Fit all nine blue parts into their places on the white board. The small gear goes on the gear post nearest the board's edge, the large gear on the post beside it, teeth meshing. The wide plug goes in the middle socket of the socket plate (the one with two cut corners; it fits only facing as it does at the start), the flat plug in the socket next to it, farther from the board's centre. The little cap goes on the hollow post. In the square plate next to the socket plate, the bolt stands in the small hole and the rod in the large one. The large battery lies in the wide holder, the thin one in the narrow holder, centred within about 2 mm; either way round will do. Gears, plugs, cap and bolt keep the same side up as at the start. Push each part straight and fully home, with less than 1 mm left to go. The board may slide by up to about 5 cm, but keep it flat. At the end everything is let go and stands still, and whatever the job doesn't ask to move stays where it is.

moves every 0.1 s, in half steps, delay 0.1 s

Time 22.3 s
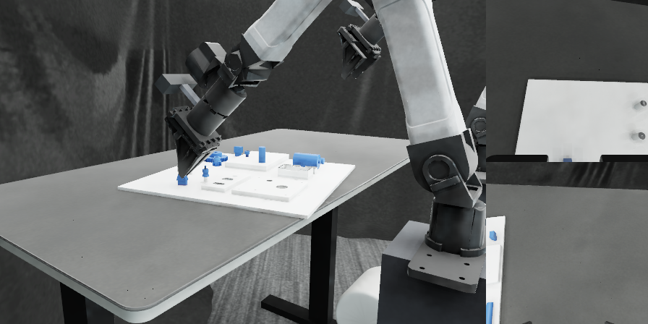C513 R571501520441568543558498581073 L470547436435570530541500591007

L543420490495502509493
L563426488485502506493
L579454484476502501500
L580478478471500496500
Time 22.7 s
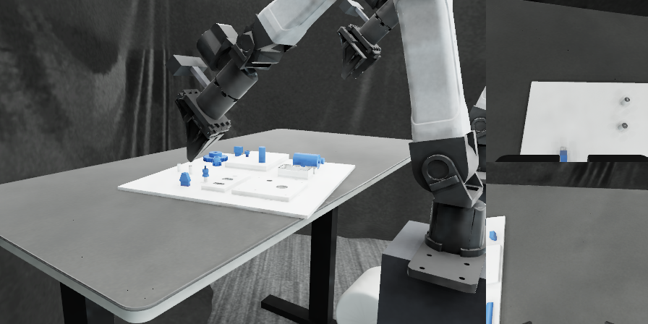C513 R571501520441568543558498581073 L475539436433568530543503590000

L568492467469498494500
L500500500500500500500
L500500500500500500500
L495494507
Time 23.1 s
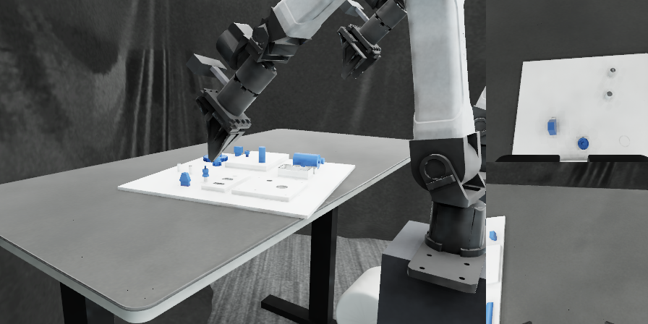C513 R571501520441568543558498581073 L483539436436573524546510588000

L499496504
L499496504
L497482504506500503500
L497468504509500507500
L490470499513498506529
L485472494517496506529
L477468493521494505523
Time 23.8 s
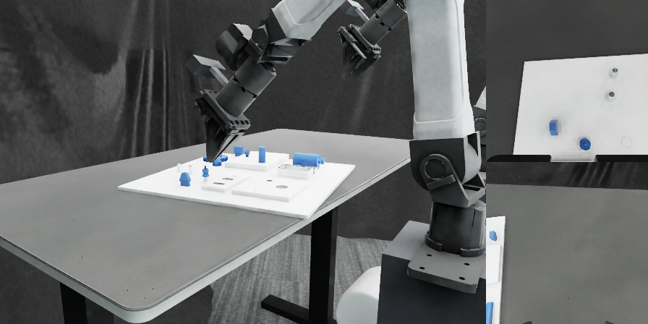C513 R571501520441568543558498581073 L483540435437573524545510589016

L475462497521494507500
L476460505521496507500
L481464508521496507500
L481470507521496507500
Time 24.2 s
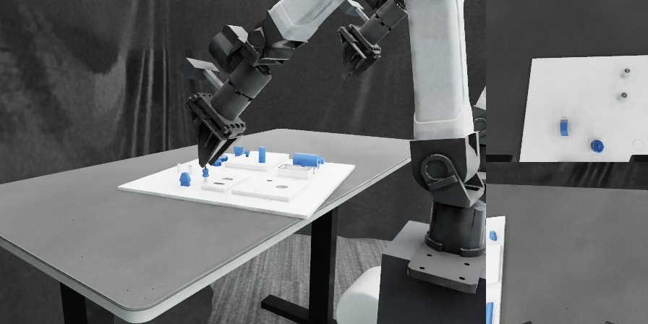C513 R571501520441568543558498581073 L481541432437574525543507590028

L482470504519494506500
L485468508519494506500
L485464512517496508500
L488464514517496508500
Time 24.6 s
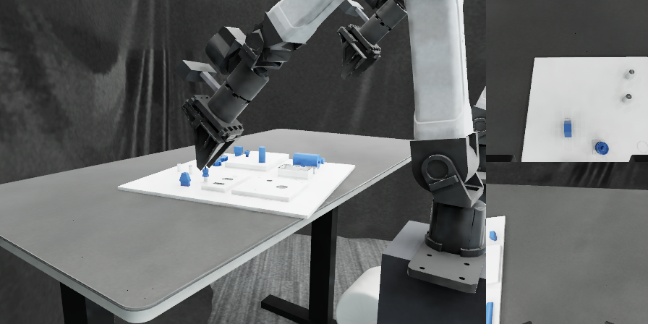C513 R571501520441568543558498581073 L481542431437573526542505590028

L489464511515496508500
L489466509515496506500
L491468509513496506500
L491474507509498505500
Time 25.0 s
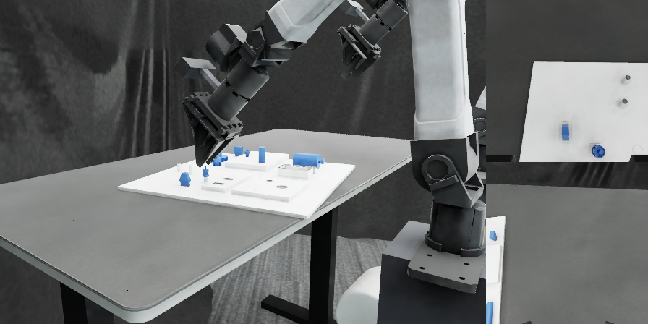C513 R571501520441568543558498581073 L480540432436571528542502591028

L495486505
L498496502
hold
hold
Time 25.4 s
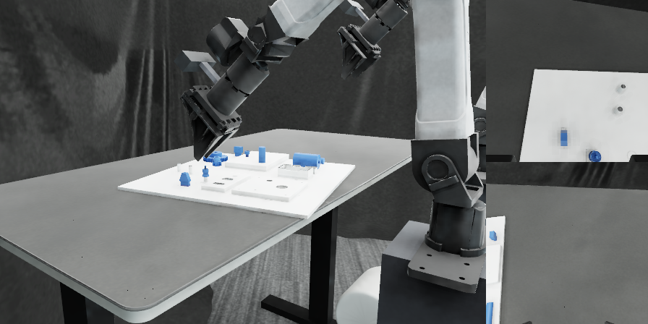C513 R571501520441568543558498581073 L479538433434569530541500591028

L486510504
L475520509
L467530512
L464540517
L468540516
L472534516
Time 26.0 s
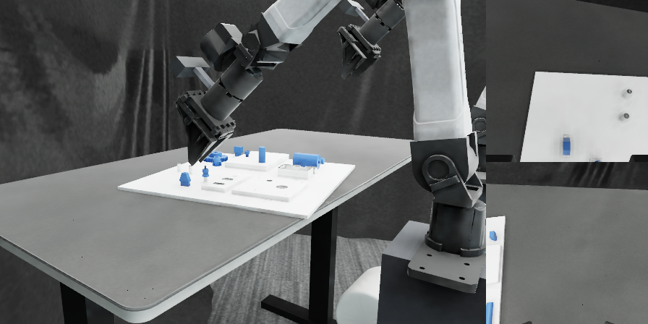C513 R571501520441568543558498581073 L476541433434569529540499592028

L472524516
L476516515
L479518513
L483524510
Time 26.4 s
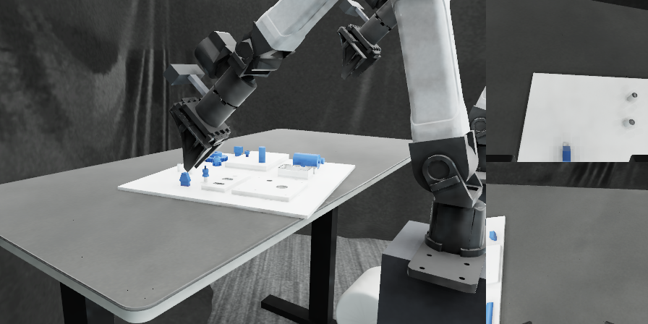C513 R571501520441568543558498581073 L474543434434569530540498592028

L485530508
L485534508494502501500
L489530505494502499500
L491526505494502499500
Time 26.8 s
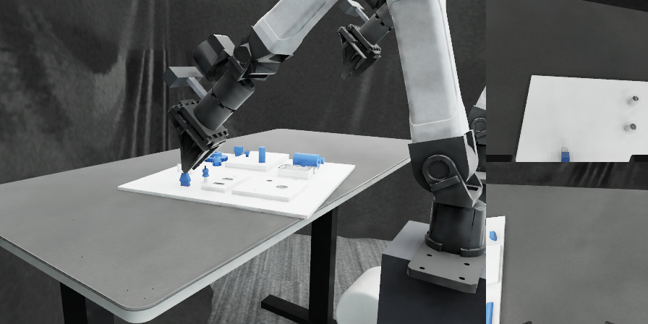C513 R571501520441568543558498581073 L473544435434569530540498592028

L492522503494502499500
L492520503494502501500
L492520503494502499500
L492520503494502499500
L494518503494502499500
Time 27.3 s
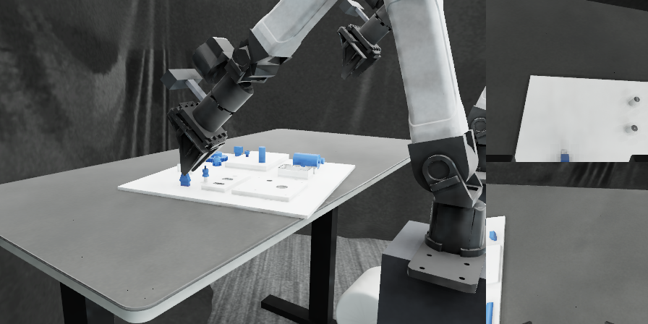C513 R571501520441568543558498581073 L472546436434569530540498592028

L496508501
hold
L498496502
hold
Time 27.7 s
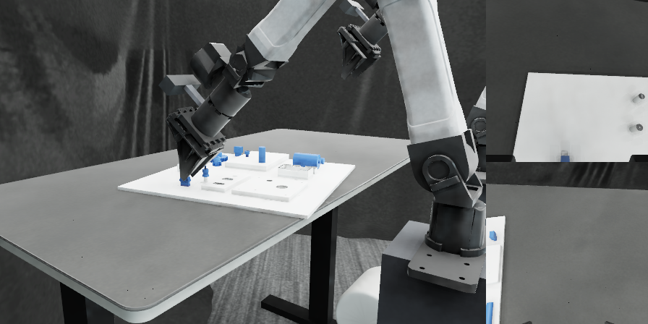C513 R571501520441568543558498581073 L472548436435570529541499591028

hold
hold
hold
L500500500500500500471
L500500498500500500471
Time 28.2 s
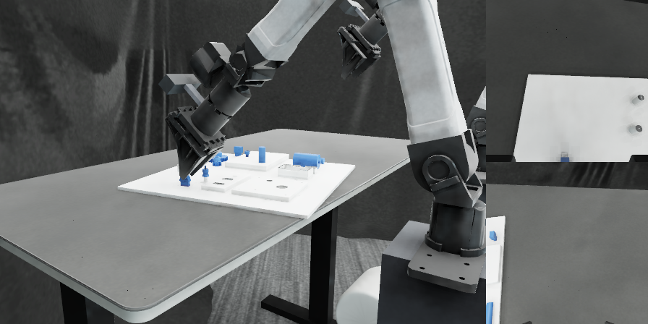C513 R571501520441568543558498581073 L472547436435570530541500591021

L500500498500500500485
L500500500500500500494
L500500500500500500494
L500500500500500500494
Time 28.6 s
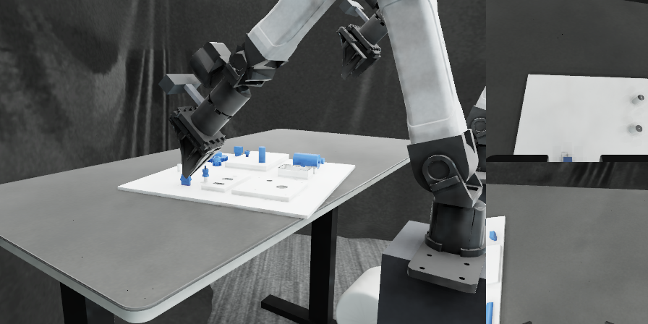C513 R571501520441568543558498581073 L472547436435570530541500591007

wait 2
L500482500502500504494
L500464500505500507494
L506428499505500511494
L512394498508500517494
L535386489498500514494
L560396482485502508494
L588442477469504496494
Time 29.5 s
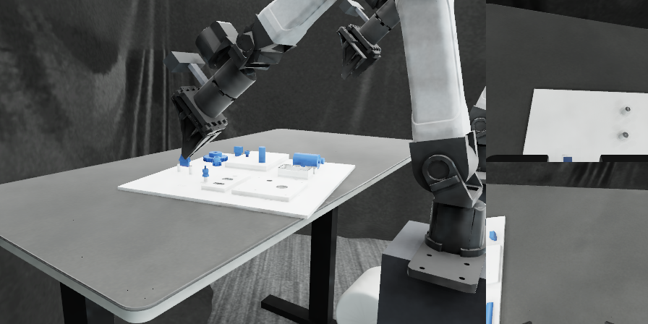C513 R571501520441568543558498581073 L472535436430564531541500591007

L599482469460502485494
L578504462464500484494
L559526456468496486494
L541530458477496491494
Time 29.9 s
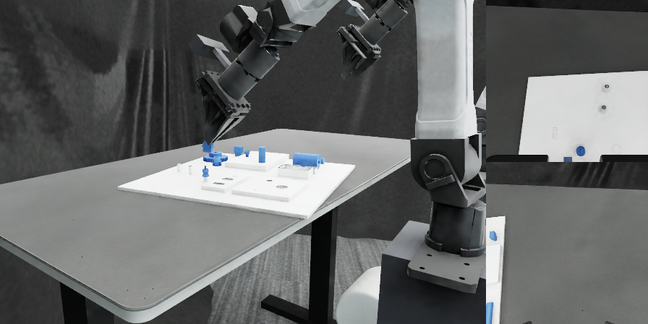C513 R571501520441568543558498581073 L483532437433570525545511589007

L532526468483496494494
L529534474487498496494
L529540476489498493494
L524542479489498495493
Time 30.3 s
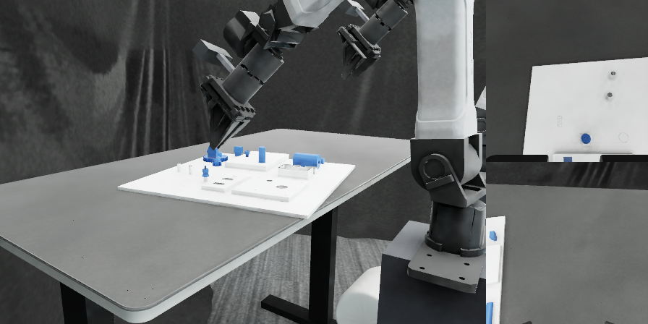C513 R571501520441568543558498581073 L486534434434572521544515588007

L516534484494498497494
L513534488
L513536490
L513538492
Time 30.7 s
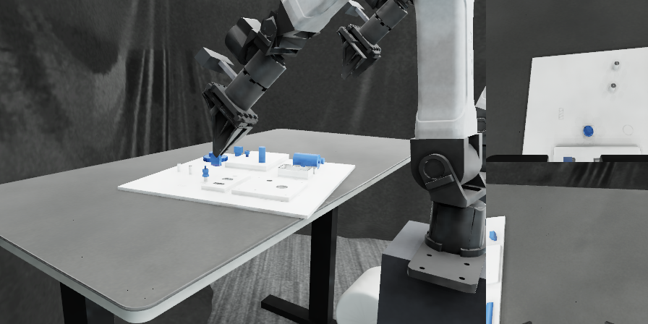C513 R571501520441568543558498581073 L487537433435573519544516588007

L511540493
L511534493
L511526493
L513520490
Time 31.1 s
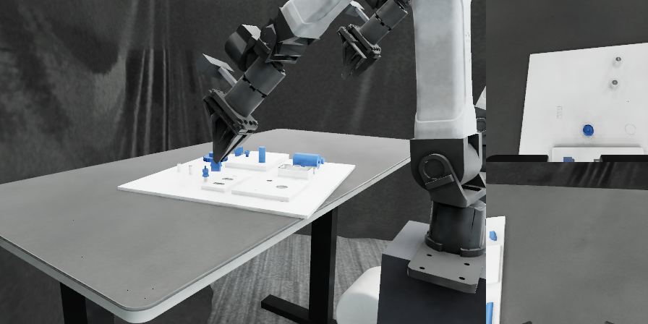C513 R571501520441568543558498581073 L487540433435573519544517588007

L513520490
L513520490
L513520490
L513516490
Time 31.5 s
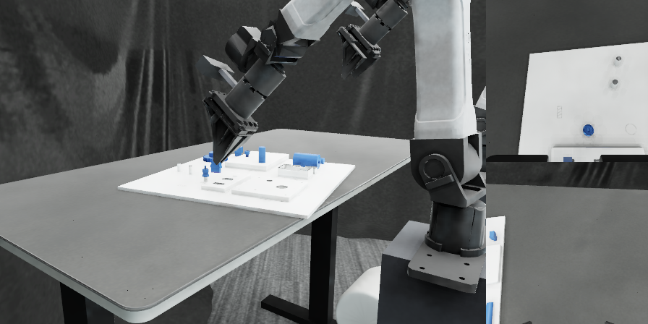C513 R571501520441568543558498581073 L487541433435573519544517588007

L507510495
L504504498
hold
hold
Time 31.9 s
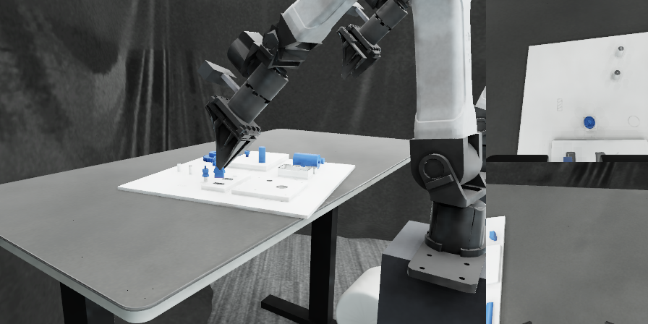C513 R571501520441568543558498581073 L488542432435574517544518588007

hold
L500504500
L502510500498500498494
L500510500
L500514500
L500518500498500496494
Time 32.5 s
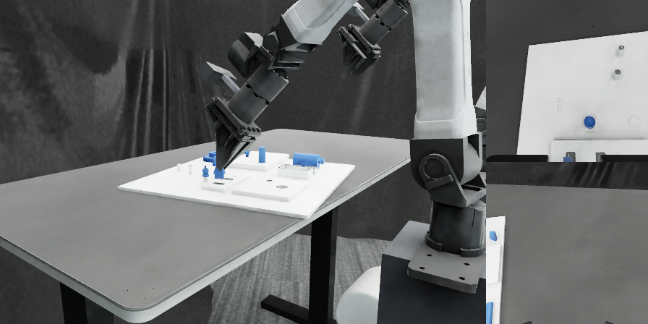C513 R571501520441568543558498581073 L488543432435574517544518588007

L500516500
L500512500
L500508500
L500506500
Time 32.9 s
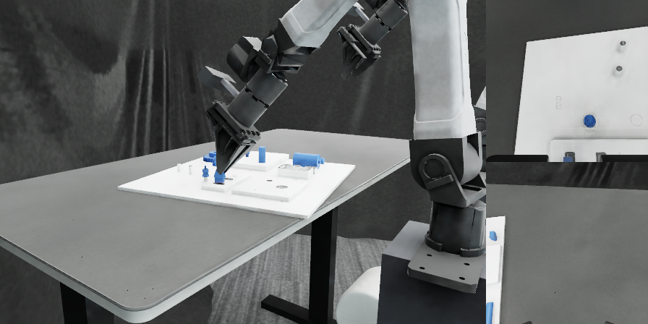C513 R571501520441568543558498581073 L488545432436575516544519588007

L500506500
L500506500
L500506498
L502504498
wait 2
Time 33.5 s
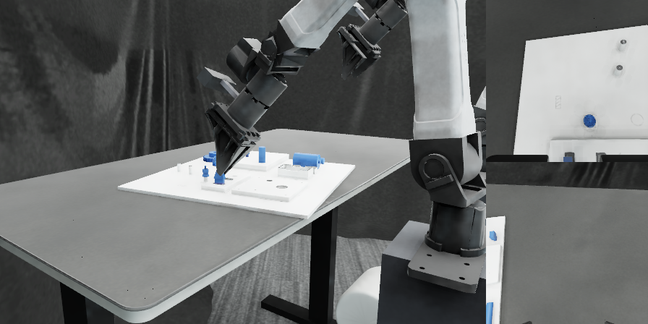C513 R571501520441568543558498581073 L488545432436575516544519588007

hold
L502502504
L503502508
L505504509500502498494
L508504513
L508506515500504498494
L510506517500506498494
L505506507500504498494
